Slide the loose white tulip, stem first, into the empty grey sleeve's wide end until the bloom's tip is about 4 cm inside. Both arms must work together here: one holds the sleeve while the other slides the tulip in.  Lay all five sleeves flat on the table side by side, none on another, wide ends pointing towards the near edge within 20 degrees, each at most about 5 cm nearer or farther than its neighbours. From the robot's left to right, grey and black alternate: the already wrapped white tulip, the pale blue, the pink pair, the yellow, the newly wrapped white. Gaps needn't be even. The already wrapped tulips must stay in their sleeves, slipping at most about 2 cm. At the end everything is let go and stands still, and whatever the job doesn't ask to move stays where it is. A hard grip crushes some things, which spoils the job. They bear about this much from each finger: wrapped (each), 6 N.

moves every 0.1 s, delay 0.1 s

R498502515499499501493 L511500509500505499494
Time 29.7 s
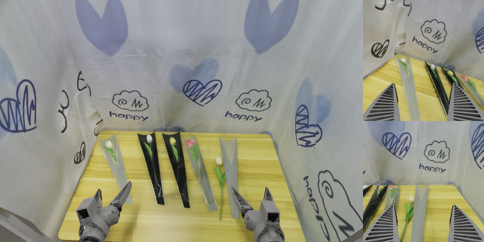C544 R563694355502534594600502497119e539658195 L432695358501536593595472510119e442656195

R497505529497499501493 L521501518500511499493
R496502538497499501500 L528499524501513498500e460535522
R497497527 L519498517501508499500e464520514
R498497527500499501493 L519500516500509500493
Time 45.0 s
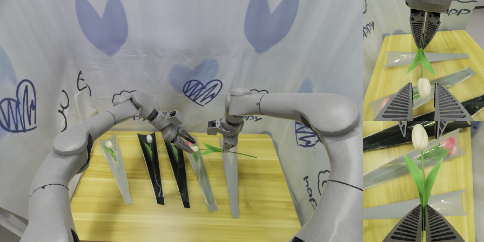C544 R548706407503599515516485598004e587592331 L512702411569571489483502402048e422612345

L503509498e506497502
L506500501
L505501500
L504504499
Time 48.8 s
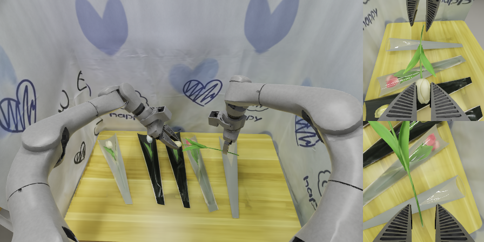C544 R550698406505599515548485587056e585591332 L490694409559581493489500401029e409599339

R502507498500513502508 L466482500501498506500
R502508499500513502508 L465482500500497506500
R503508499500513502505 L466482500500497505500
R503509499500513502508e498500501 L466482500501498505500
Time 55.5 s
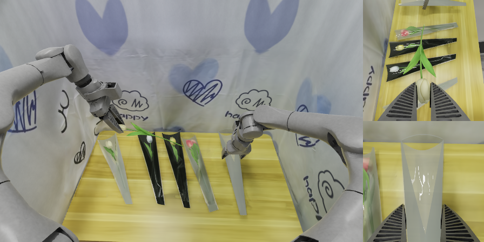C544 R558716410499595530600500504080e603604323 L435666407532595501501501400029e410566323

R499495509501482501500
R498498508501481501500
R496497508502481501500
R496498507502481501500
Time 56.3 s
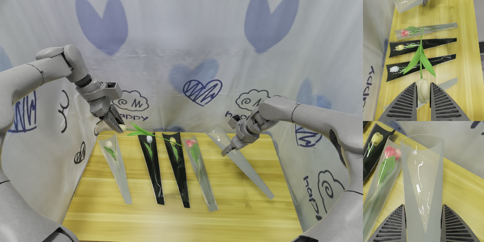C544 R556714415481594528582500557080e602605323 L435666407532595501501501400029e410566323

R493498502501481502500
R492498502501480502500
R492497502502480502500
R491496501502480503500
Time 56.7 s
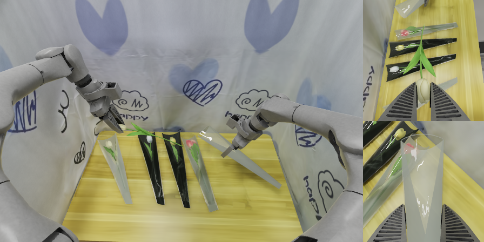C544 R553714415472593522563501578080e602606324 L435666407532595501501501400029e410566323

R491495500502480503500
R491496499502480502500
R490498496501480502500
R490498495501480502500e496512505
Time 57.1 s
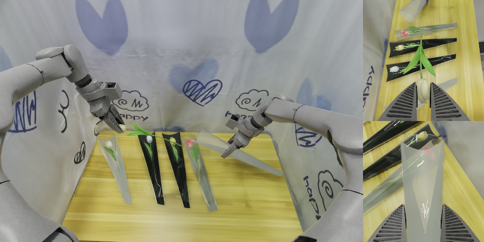C544 R550712414464592514539501592080e602608324 L435666407532595501501501400029e410566323

R491499494501481502500e496513504
R490499494500484503500
R492499495500487502500
R492498497501489501500
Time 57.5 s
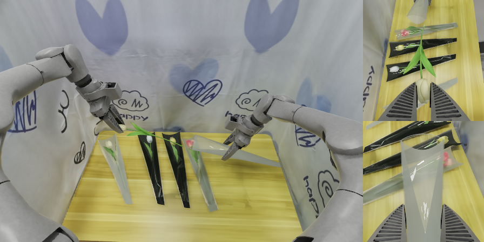C544 R548712411460592505517502599080e600611326 L435666407532595501501501400029e410566323

R493498498501491501500
R493497498501491501500
R493498497501491501500
R493498497501491502500
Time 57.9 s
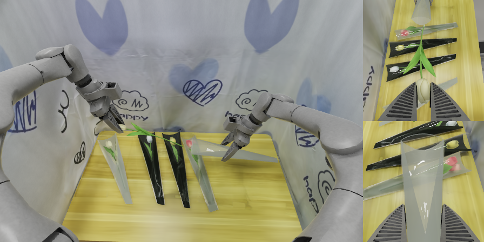C544 R546712409459591501505501600080e599612327 L435666407532595501501501400029e410566323

R495498498500494501500
R497499500
R497498501
R497498501
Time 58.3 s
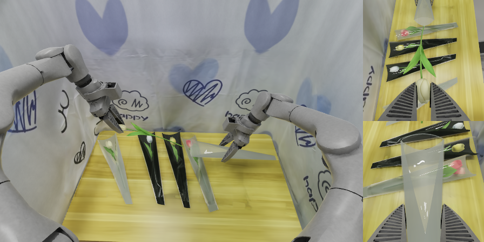C544 R545711408459591499501502600080e598613328 L435666407532595501501501400029e410566323

R497498501
R497498501
R499499501
hold
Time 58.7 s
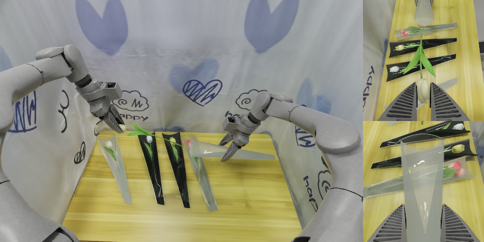C544 R545711409458591499500501600080e598613328 L435666407532595501501501400029e410566323

hold
hold
L514503500498499502500
L529507500497498503500
L524507498498498502500
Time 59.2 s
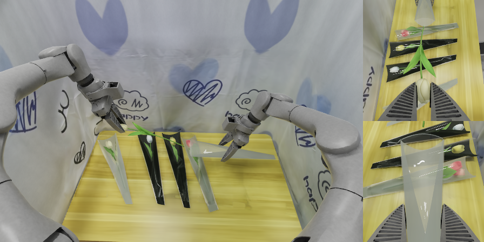C544 R545711409458591499500501600080e598613328 L440667408530595500503500400029e412566324

L521513497498499500500
L526517498498499498500
L520515498
L519518497499499497500
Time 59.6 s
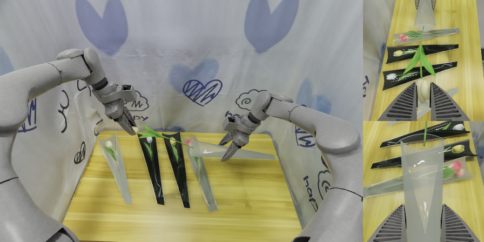C544 R545711409458591499500501600080e598613328 L449671407531595499504498400029e415566326

L525522498500499495500
L518519496499500496500
L518520496499500496500
L525523498500499494500e500509506
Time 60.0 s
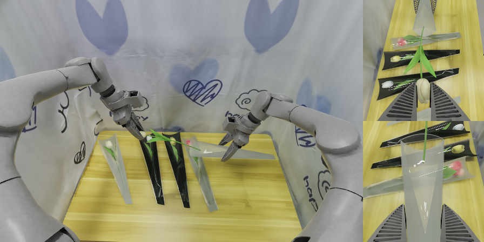C544 R545711409458591499500501600080e598613328 L457678408537593500505498400029e415568328

L520519496499500495500
L520518496499500496500
L527520498500500495500
L520516497500500497500
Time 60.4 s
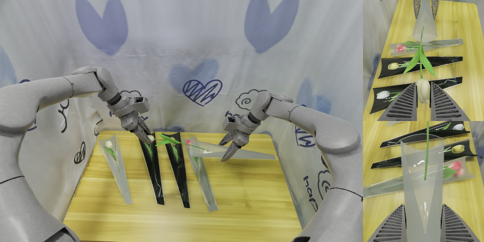C544 R545711409458591499500501600080e598613328 L466685407543590501505498400029e416571330

L521515497499500497500
L528516498499500496500
L532519497499500497500
L534518497500500497500
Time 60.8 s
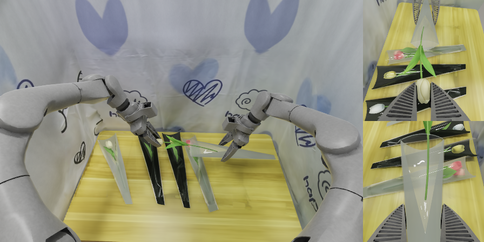C544 R545711409458591499500501600080e598613328 L476690407548588501506498400029e417574332

L533517497e504513509
L531517496499500498500e504514509
L525518496
L526515496
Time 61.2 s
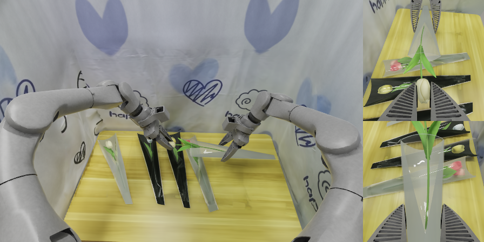C544 R545711409458591499500501600080e598613328 L489695407551586502506498400029e420578336

L527511498499501499500
L525510499
L525509499
L525509499
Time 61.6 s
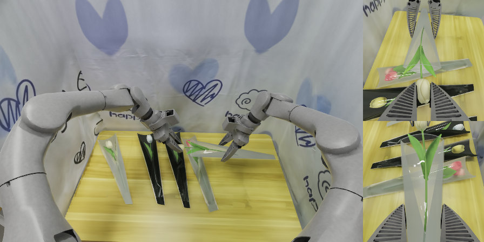C544 R545711409458591499500501600080e598613328 L500698406552586501505498400029e425581338

L525510499e509511507
L525510499499499500500e508512507
L510511498499499500514
L502506498499500500514
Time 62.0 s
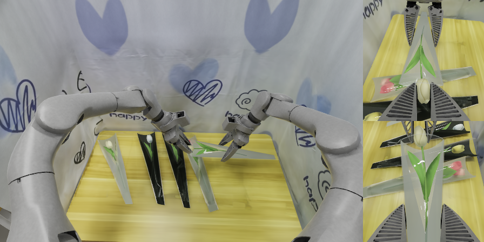C544 R545711409458591499500501600080e598613328 L508700406552585501505498400031e428583340

L500502499499500500509
hold
hold
hold
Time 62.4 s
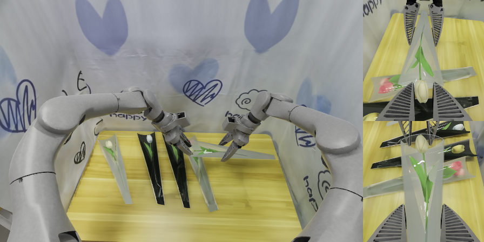C544 R545711409458591499500501600080e598613328 L508701406552585500505497400041e427585340

L495499499501501494500
L489498499502501487500
L483500499501501484500
L482501500501501484500
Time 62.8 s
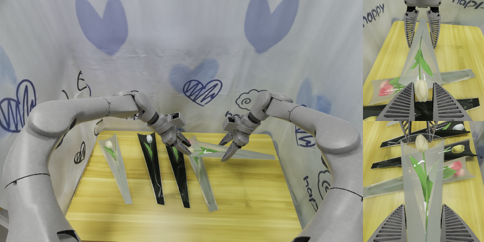C544 R545711409458591499500501600080e598613328 L507700406562579500503498400041e422587340

L488502501501500491500
L488502501501500492500
L490499500501501491500
L488502500501500491500
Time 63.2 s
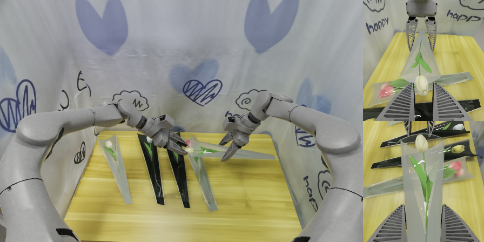C544 R545711409458591499500501600080e598613328 L502700406574567500502498400041e412595339

L493501500501500494500
L493502500501500496500
L494500501501501495500
L492501501501501494500
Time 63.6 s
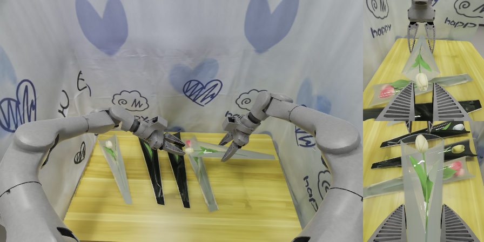C544 R545711409458591499500501600080e598613328 L500699406580560500501499400041e408601339

L492502500500500494500
L493501500500500494500
L495500501500500496500
L497501501
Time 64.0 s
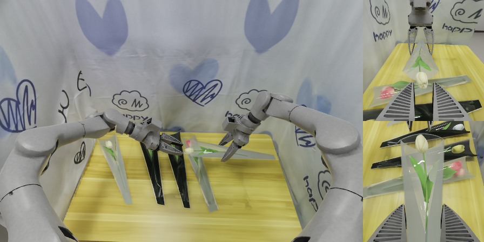C544 R545711409458591499500501600080e598613328 L498700406584555500500499400041e407605339

hold
hold
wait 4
L500500500500500500492
L500500500500500500492
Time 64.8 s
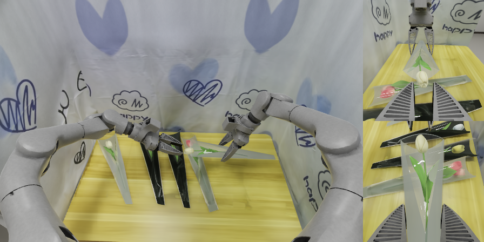C544 R545711409458591499500501600080e598613328 L497700406584554500500499400037e407606339

L500500500500500500484
L500500500500500500484
L500500500500500500485
L500500500500500500492
